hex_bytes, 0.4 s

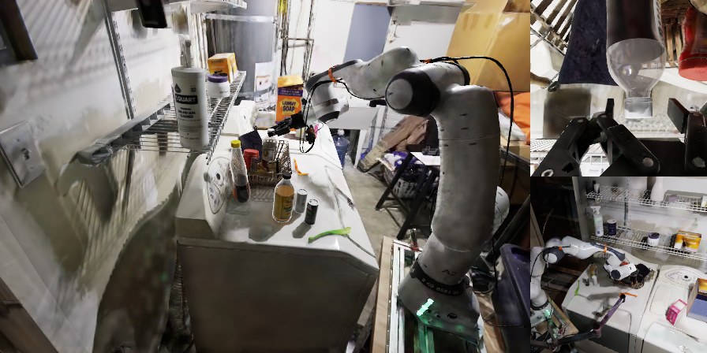R 50 443 1092, -86 49 14, -17 -2 -99, 61. Camera 630, 3 53 85, 100 -6 0

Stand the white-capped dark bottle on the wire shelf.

80680080780780B8037AE
